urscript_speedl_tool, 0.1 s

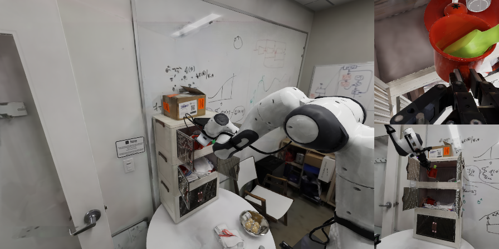R 81 420 902, -24 67 70, 97 10 24, 15. Camera 1105, -1 31 95, 100 2 0

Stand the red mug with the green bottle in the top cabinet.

speedl(in_tool([0.002, -0.042, 0.071, 0.20, 0.09, -0.18]), a=5)
rq_move(255)
